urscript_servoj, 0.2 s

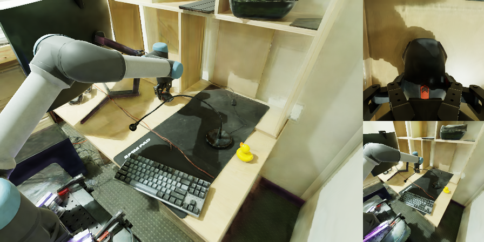R joints -176 -32 55 -113 -90 94, 814 190 41, 1 0 -100, -100 0 -1, 58. Camera 106 -467 668, 61 45 -65, 60 -80 0
servoj([-3.0737, -0.5533, 0.9531, -1.9747, -1.5659, 1.6386])
rq_move(82)

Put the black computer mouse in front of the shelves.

servoj([-3.0736, -0.5500, 0.9567, -1.9778, -1.5649, 1.6400])
rq_move(201)
